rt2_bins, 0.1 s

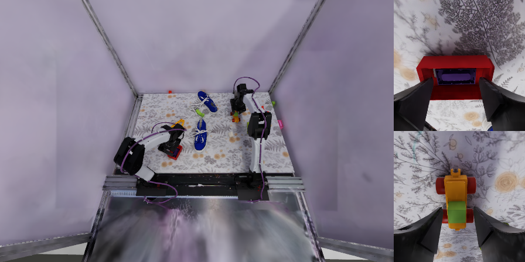R 510 -264 55, 33 4 -94, 13 -99 0, 47. L 207 188 38, 11 26 -96, 92 -40 0, 68. Camera -174 6 953, 50 3 -87, 1 -100 -2

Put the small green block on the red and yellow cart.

0 127 128 139 129 125 128 110 128 128 137 128 129 128 47
